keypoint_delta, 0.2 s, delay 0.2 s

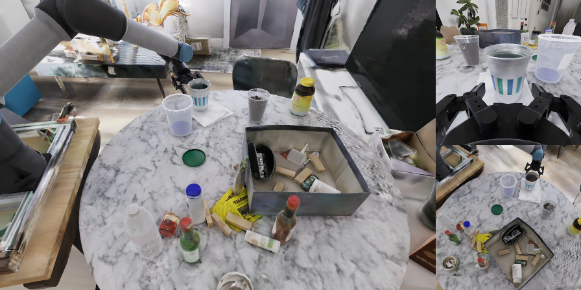R -110 551 950, 51 30 -81, -85 -1 -53, 84. Camera 623, 0 69 72, 100 0 0

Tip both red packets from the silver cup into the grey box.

R497517500510489506505489497
